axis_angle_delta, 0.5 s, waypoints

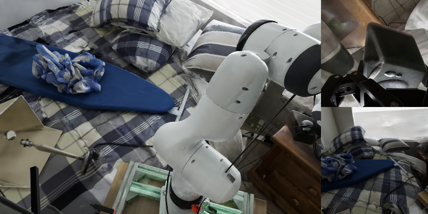R 389 -441 193, 42 13 -90, -28 96 1, 78. Camera -264 14 1067, 56 17 -81, 27 -96 -1

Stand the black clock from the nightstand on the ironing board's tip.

position: 10.0 12.1 -0.9; rotation: 0.00 -0.15 0.99 12.7; gripper: 3.7
